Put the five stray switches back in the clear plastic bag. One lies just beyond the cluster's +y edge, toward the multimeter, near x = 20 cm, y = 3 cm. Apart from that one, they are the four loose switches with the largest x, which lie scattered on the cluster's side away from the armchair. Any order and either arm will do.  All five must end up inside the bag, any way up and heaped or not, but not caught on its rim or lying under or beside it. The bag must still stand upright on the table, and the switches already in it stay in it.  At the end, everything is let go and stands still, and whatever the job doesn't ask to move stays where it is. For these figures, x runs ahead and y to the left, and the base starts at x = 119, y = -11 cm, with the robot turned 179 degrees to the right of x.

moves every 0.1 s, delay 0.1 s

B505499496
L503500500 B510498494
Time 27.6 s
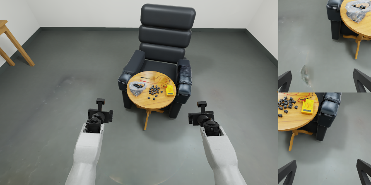C551 R588685362510562578599483500089e578651212 L443682364494563578599513497089e449651214 E500551

L502500501 B515497492
B518497491
L502500500 B519496490
L502500500 B519496490
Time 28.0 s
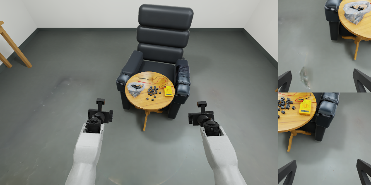C551 R587685360510562578599483501089e578652209 L441683360493563577599513498089e449652210 E500551

B519496490
B519496491
B520496490
B520496490
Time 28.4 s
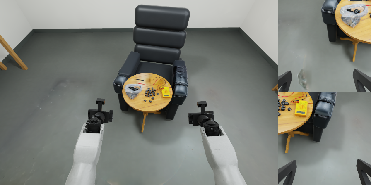C550 R588686366510562578599483501089e579653215 L443684367493563577599513498089e450653216 E500551

B520496490
B520496490
B519496491
B519496490
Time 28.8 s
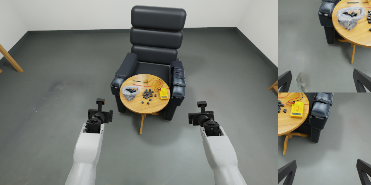C551 R589683356511562578599483500089e578650205 L443681359494563578599513497089e448650208 E500551

B519496490
B519496490
B519496490
B520496490
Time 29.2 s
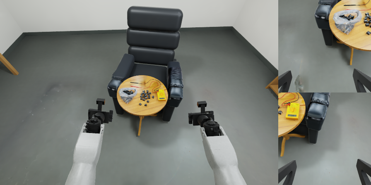C551 R591689357511562578599483499089e579656206 L445687361495563578599513496089e450656210 E500551

B520496490
B520496490
B520496490
B519496490
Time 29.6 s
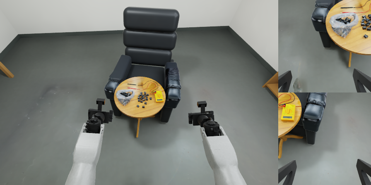C551 R590685359511562578599483499089e578652208 L444683362495563578599513496089e449652211 E500551

B519496491
B519496491
B519496491
B520496490
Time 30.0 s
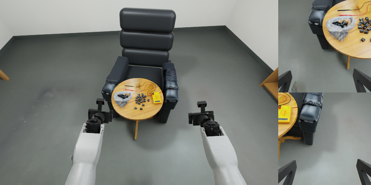C551 R593688362511562578599483500089e582654211 L447685365494563578599513497089e453654214 E500551

B520496490
B520496490
B520496490
B519496490
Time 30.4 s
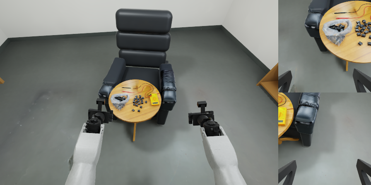C551 R593688359511562578599483500089e583655208 L447686361494563578599513497089e453655210 E500551

B519496490
B519496490
B519496490
B520496490
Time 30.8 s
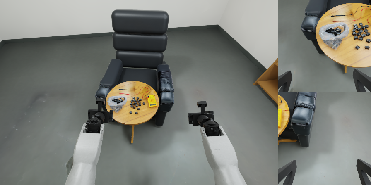C550 R594683361511562578599483499089e582650210 L448681364495563578599513496089e453650213 E500551

B520496490
B520496491
B520496491
B519496490
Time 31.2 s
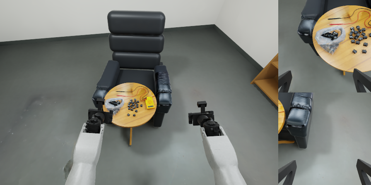C551 R586684362511562578599483500089e575651211 L440682364494563578599513497089e446651213 E500551

B519496490
B519497490
B519497490
B520497490
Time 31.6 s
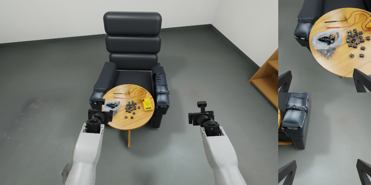C551 R590685360511562578599483499089e579652209 L444683363494563578599513497089e449652212 E500551

B520496491
B520496490
B520496490
B519496490
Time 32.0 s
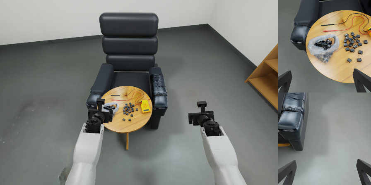C551 R590688360511562578599483499089e578655209 L444686364495563578599513496089e449655213 E500551

B519496490
B519496491
B519496491
B520496491
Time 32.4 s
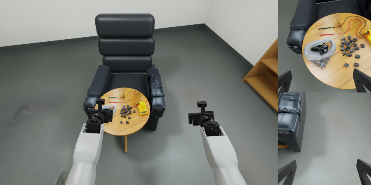C551 R590684361511562578599483499089e578651210 L444682364495563578599513496089e449651213 E500551

B520496490
B520496490
B520496490
B519496490
